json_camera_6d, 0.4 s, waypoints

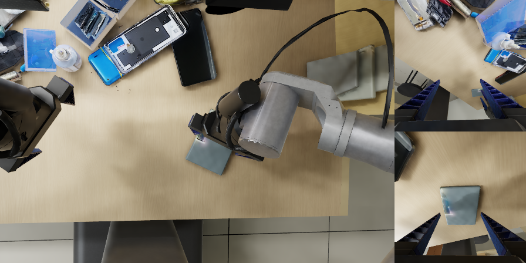R 45 23 850, -22 12 97, 89 44 15, 102. L -257 -9 686, 0 2 100, 57 -82 2, 102. Camera 859, 16 3 -99
{"right": {"position": [0.045, 0.023, 0.850], "rotation": [0.404, -0.893, 0.200, 0.887, 0.436, 0.154], "gripper": 0.102}, "left": {"position": [-0.257, -0.009, 0.686], "rotation": [-0.822, -0.569, 0.012, 0.569, -0.822, 0.016], "gripper": 0.102}}

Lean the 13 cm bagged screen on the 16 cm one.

{"right": {"position": [0.043, 0.023, 0.861], "rotation": [0.401, -0.894, 0.200, 0.888, 0.433, 0.155], "gripper": 0.103}, "left": {"position": [-0.257, -0.009, 0.686], "rotation": [-0.822, -0.569, 0.012, 0.569, -0.822, 0.016], "gripper": 0.103}}
